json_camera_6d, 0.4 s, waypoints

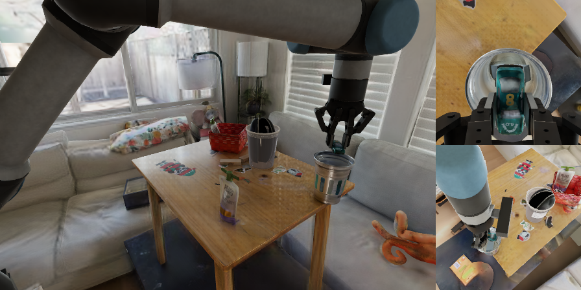R 304 -11 597, 2 92 38, 98 6 -20, 24. Camera 398, -2 -92 -38
{"arm": {"position": [0.304, -0.011, 0.597], "rotation": [0.212, -0.378, 0.901, 0.977, 0.064, -0.203], "gripper": 0.024}}

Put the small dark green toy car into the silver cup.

{"arm": {"position": [0.303, 0.047, 0.621], "rotation": [0.212, -0.378, 0.901, 0.977, 0.063, -0.203], "gripper": 0.000}}
